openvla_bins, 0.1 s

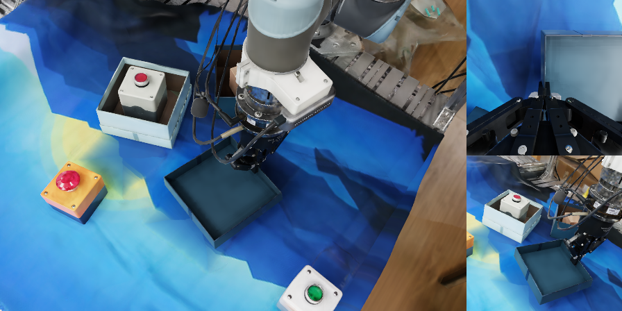R 39 18 763, -5 50 86, -78 52 -35, 3. Camera 743, 5 -50 -86

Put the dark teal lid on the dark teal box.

136 108 130 127 136 142 0
